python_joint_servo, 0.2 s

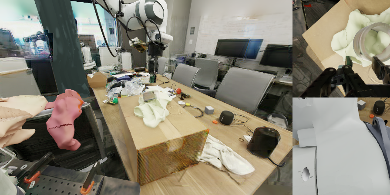R joints -1 23 -25 -90 2 95 67, 535 -249 444, -30 1 -95, 95 -5 -30, 40. Camera -33 -338 643, 87 19 -45, 21 -98 1
arm.servo_j([-0.020, 0.399, -0.436, -1.563, 0.030, 1.653, 1.171])
arm.gripper.move(0.040)

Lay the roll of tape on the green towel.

arm.servo_j([-0.027, 0.416, -0.435, -1.488, 0.039, 1.596, 1.165])
